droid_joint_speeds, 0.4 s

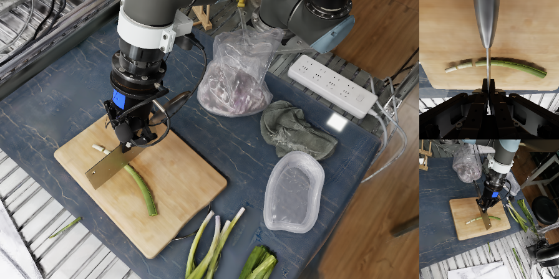R joints -12 -87 109 -131 -89 -184, 604 -12 105, 35 -3 -94, 10 100 0, 3. Camera 793 317 754, -41 -27 -87, -60 80 4

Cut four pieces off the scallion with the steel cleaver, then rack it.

[0.00, 0.01, 0.01, -0.02, 0.00, 0.00, 1.00]
